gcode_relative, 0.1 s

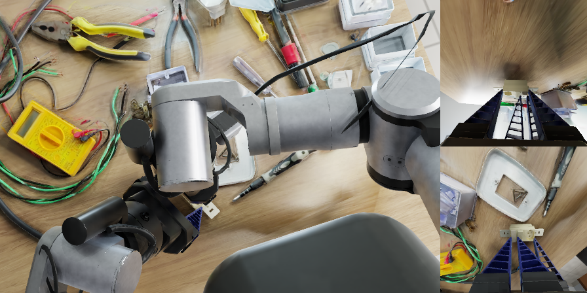R 294 38 45, -1 0 -100, -90 -43 1, 14. L 270 46 34, 22 -45 -87, 90 43 0, 56. Camera 143 29 1119, 17 -6 -98, -32 -95 0

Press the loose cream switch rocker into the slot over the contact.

T1 G91 G1 X0.0 Y0.0 Z0.0 A0.0 B0.0 C0.0 S11.2
T2 G91 G1 X0.0 Y0.0 Z0.0 A0.0 B0.0 C0.0 S15.5
